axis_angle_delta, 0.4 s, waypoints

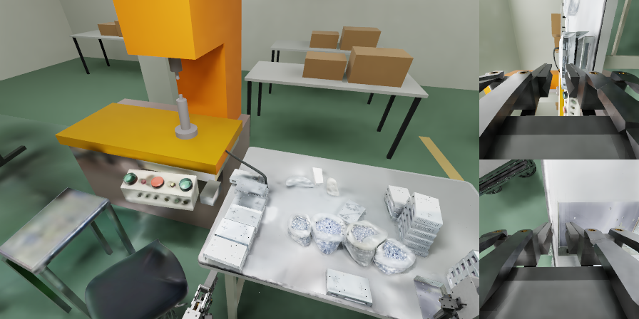R 344 -604 21, 0 -1 -100, 94 -34 0, 21. L 444 86 91, 94 -33 -1, -1 0 -100, 20. Base. Camera 101 0 828, 79 0 -61, 0 -100 0

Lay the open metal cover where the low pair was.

right position: -0.3 0.1 1.2; rotation: -0.13 0.95 -0.28 0.3; gripper: 2.2
left position: 0.0 0.0 0.0; gripper: 2.2
base: 0.0 0.0 0.0
